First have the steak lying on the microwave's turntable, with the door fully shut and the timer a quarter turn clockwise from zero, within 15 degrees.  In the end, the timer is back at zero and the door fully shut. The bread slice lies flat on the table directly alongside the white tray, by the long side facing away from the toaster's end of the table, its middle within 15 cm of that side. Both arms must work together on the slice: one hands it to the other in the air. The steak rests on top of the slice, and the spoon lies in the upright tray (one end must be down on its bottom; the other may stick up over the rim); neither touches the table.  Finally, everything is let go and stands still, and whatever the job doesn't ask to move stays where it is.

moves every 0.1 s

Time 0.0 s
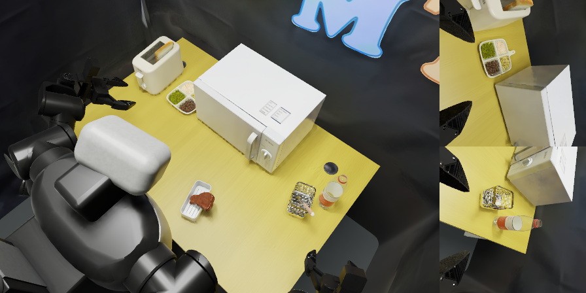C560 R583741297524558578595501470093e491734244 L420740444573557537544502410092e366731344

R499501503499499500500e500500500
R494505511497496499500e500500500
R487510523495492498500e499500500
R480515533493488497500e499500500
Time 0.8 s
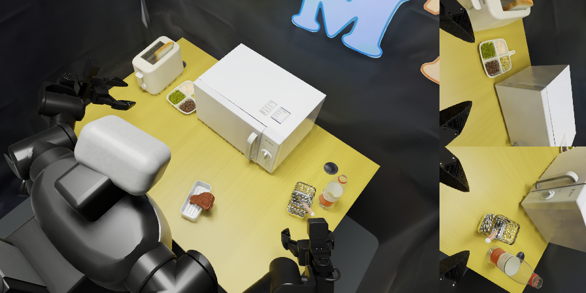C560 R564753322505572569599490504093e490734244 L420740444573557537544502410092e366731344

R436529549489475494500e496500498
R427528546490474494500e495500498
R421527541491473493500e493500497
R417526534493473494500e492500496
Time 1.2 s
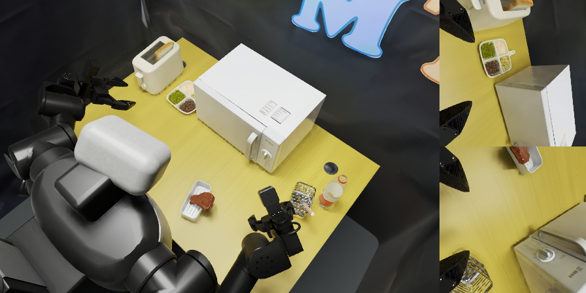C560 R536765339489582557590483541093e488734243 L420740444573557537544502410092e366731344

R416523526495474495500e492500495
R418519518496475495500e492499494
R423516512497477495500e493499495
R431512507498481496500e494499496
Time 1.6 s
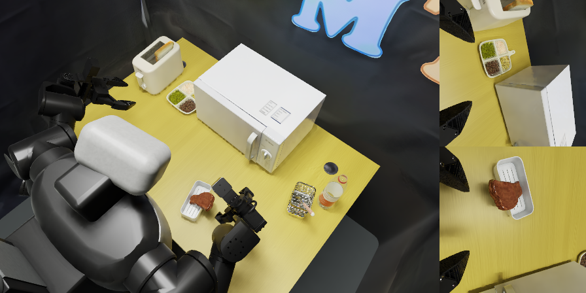C560 R505772347479586547570480569093e485734241 L420740444573557537544502410092e366731344

R442509503498484498500e495499496
R456506501499488499500e496500498
R474503500500493499500e498500498
R489501499500497499500e499500498
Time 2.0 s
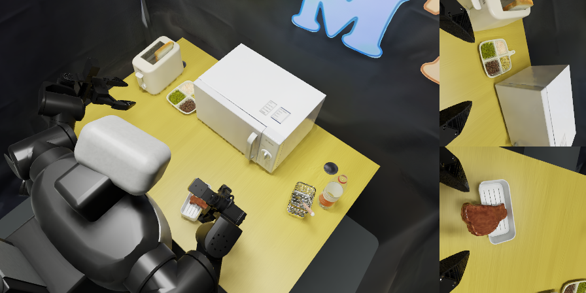C560 R490774347474587543559479578093e484734240 L420740444573557537544502410092e366731344

R497500499
hold
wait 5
R499505502500500500490
R497509504500500500490
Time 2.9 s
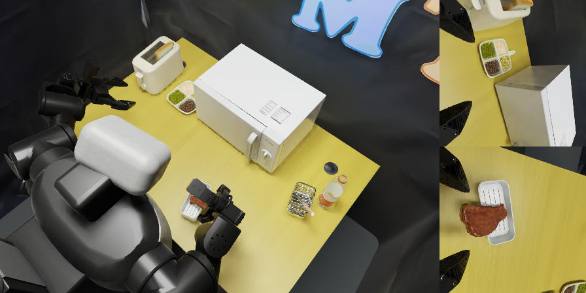C560 R490775348475587543559479578089e484734240 L420740444573557537544502410092e366731344

R496511505500500501492e514499501
R496509505e518499501
R499508504
R498506504
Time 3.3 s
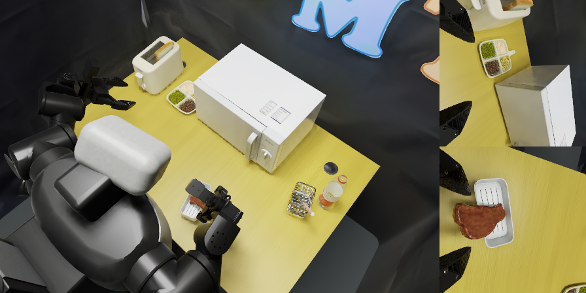C560 R488779349474587542559479578083e488733240 L420740444573557537544502410092e366731344

R499506504
R498505505e510500503
R498505505e511499503
R500505503
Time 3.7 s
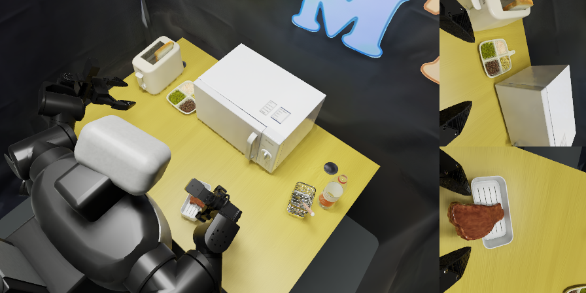C560 R488781350474587543559479578083e490733240 L420740444573557537544502410092e366731344

R499505503
R499505503
R499504503
R499503503e507500503
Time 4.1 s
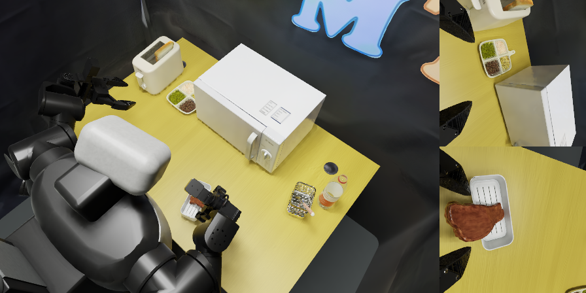C560 R487782351474587542559479578083e490733241 L420740444573557537544502410092e366731344

R499503504e508500503
R500504503
R500503502
R500503502
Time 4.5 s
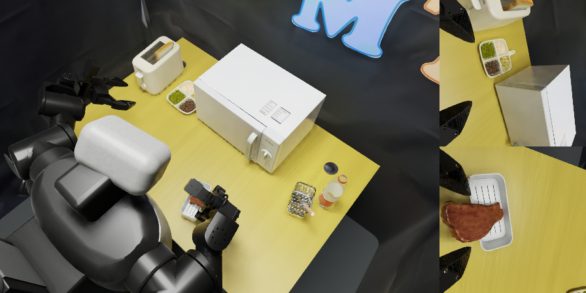C560 R487784352474587542559479578083e491733241 L420740444573557537544502410092e366731344

R500504503
R499504504
R499503504
R499502503e507500503
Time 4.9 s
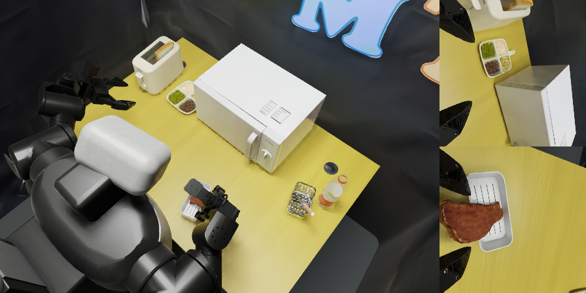C560 R486785352474587542559479578083e491733241 L420740444573557537544502410092e366731344

R500501502e508499502
hold
R501499502
R501499502
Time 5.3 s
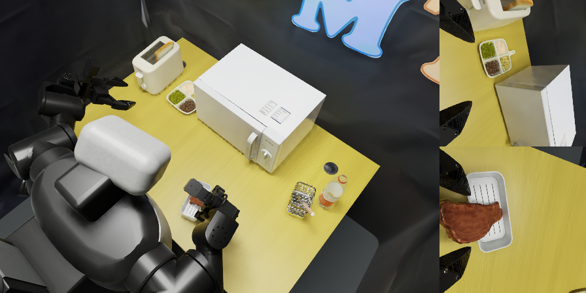C560 R486785352474587542558479578083e493733242 L420740444573557537544502410092e366731344

hold
hold
hold
hold
R500500500500500500460
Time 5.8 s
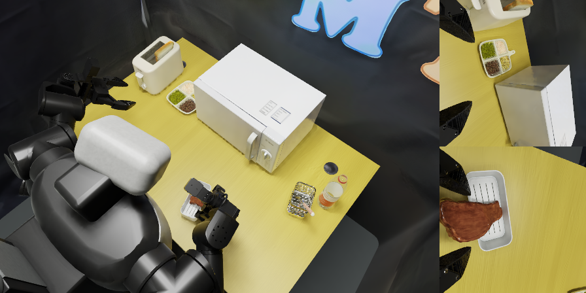C560 R486785353474587543559479578080e493733242 L420740444573557537544502410092e366731344

R500500500500500500460
R500500500500500500460
R500501500499500500460
R500501500500500500460
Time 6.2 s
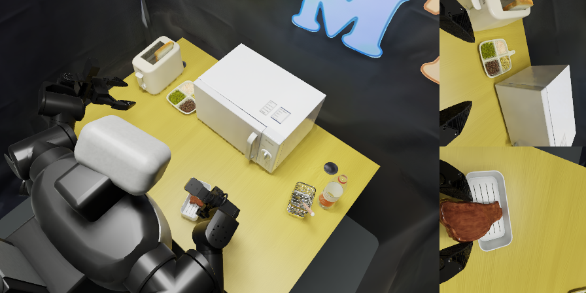C560 R486785353474587543559479578066e493733242 L420740444573557537544502410092e366731344

R500500500500500500460
hold
hold
hold
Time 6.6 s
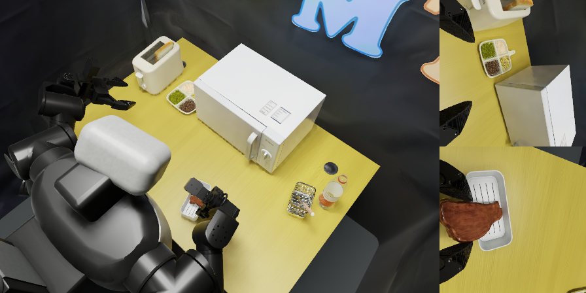C560 R486785353474587542559479578066e493733242 L420740444573557537544502410092e366731344

hold
R500487499
R500474499
R501464503
R502463504
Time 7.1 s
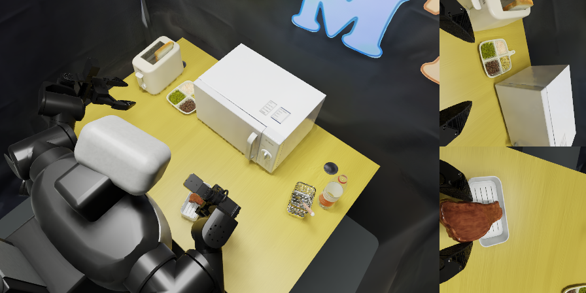C560 R487776352473587541559481578066e495733243 L420740444573557537544502410092e366731344

R505468503503501500490
R508472501503503500490
R518475496503505501490e516495495
R524475495504506502490e519493490
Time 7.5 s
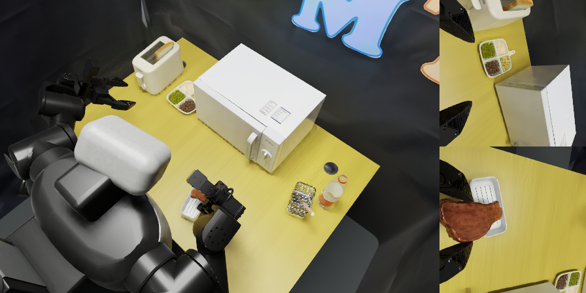C560 R491765350474585545563480575066e498732243 L420740444573557537544502410092e366731344

R534472492505508501490
R537469490505510502490
R538470487505511503490
R538470488506510503490
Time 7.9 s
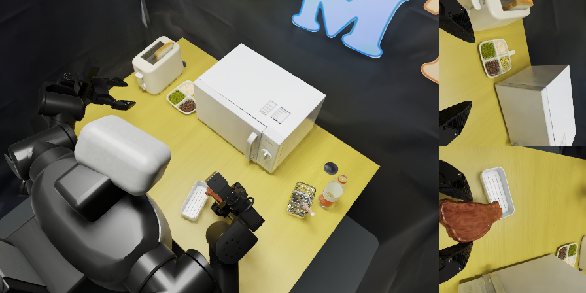C560 R505753346477581554574478564066e501730238 L420740444573557537544502410092e366731344

R535473489505509503490e511492486
R531476490504509502490e513492489
R518486495502505500490
R505495499
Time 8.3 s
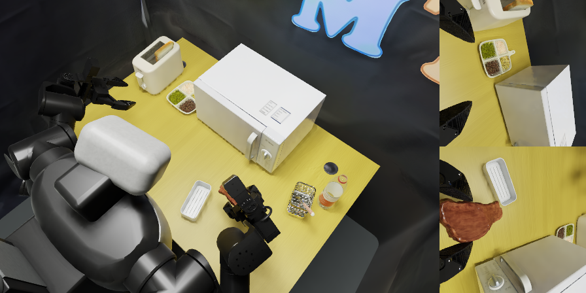C560 R515746343480578559580478556066e504728234 L420740444573557537544502410092e366731344

hold
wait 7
L502501500e500500500
L509503502e502501500
L519506503501501499500e504501501
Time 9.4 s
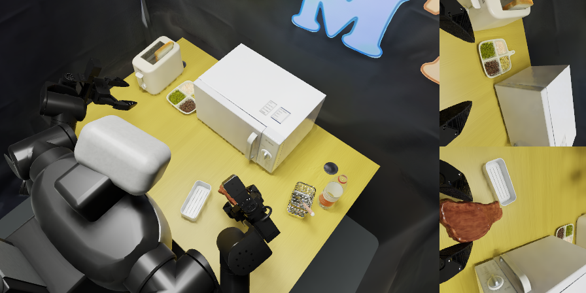C560 R514746343480578559580478556066e504728234 L421740445573558537544502410092e366731344

L529509503503502499500e505502500
L537512502503502499500e507503500
L547514499502503498500e509503501
L555514497503503497500e510504502
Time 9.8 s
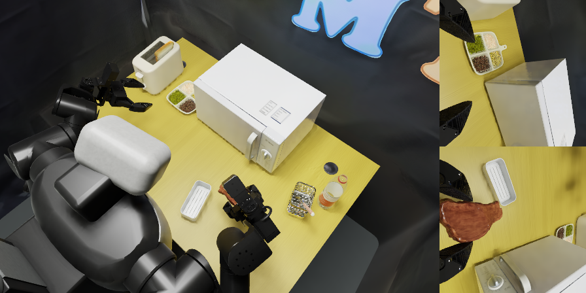C560 R514746343480578559580478556066e504728234 L435744447574555538542506410092e369732345

L561515494503503496500e511504501
L566515489503503496500e512504501
L569514485503503496500e513504501
L573512478502503495500e514504500
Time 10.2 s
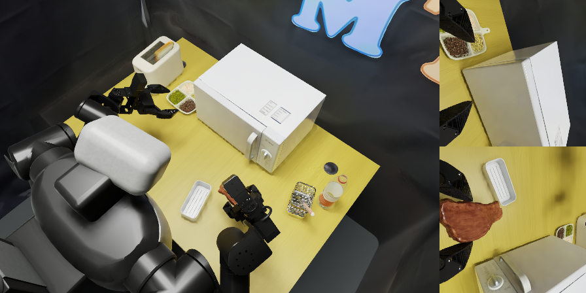C560 R514746343480578559580478556066e504728234 L463750443578547540541509409092e374733345

L573511472502502494500e514504499
L572509466501502494500e514504498
L569509461500502495500e514504498
L565507458500501494500e513503498
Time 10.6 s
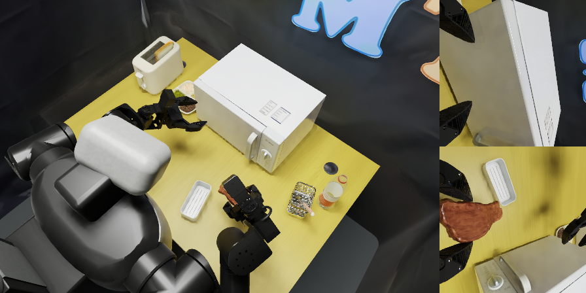C560 R514746343480578559580478556066e504728234 L491753431582540541542508410092e379735344

L560506453499500494500e512503497
L553507451499500496500e511503497
L548505451499500496500e511502497
L541505452498500497500e510502497
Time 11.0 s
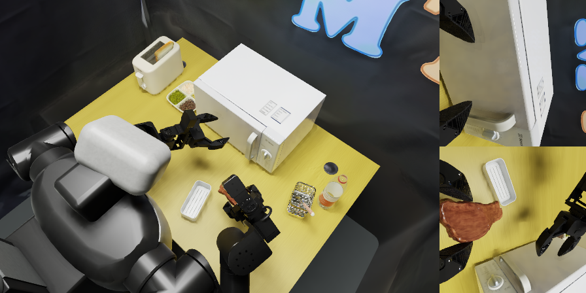C560 R514746343480578559580478556066e504728234 L509755416583535543544505411092e383736343

L534505454497500498500e509502497
L527503458497500498500e508501497
L521503463e506501497
L516503469499500499500e505501498
